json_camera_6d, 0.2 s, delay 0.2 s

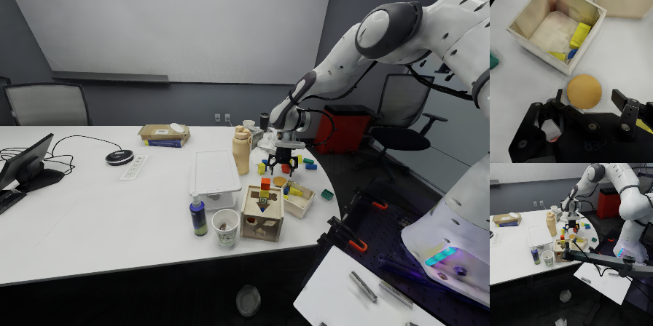R 181 66 897, -9 99 11, -99 -9 5, 88. Camera 598, 4 -83 -56
{"arm": {"position": [0.181, 0.066, 0.897], "rotation": [-0.061, 0.105, -0.993, -0.994, -0.092, 0.052], "gripper": 0.088}}

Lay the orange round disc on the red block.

{"arm": {"position": [0.178, 0.099, 0.908], "rotation": [-0.060, 0.107, -0.992, -0.995, -0.087, 0.051], "gripper": 0.088}}
